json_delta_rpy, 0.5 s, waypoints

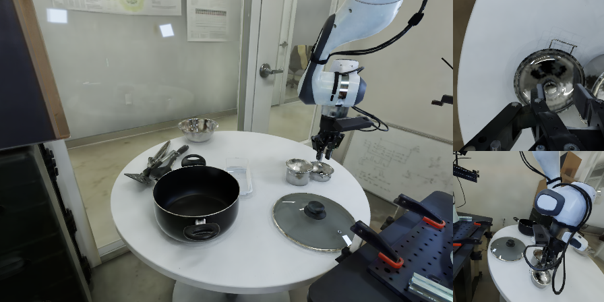R 502 -206 89, -2 1 -100, 23 97 0, 36. Camera 42 555 515, 73 -51 -45, -56 -83 3

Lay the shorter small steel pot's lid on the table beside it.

{"arm": {"position": {"x": 5.4, "y": -6.5, "z": -35.6}, "rotation": {"roll": -0.5, "pitch": -0.7, "yaw": 0.0}}}
